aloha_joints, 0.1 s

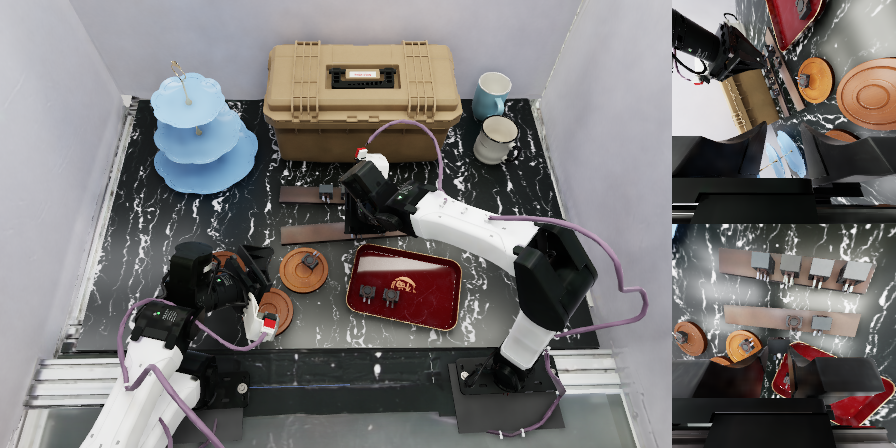R joints 46 99 72 -30 13 39, 309 -19 103, 54 22 -81, 10 -97 -20, 31. L joints -15 35 27 -34 37 110, 202 167 148, 42 -74 -53, -38 39 -84, 54. Camera -164 50 946, 49 -3 -87, -5 -100 0
[-0.259, 0.606, 0.463, -0.591, 0.653, 1.917, 0.59, 0.803, 1.730, 1.262, -0.522, 0.222, 0.678, 0.34]

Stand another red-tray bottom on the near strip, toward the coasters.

[-0.178, 0.759, 0.564, -0.783, 0.536, 1.967, 0.60, 0.826, 1.863, 1.415, -0.672, 0.389, 0.674, 0.22]
